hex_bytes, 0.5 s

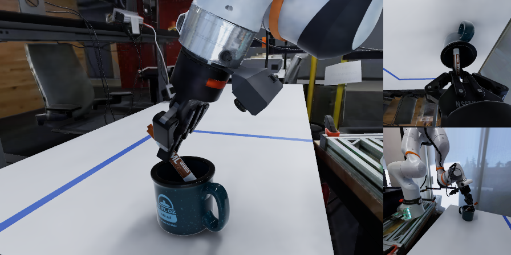R -45 156 383, -40 89 22, -46 2 -89, 17. Camera 273, -1 29 96, 100 4 0

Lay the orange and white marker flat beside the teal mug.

7157BB61B8009DC805FFB
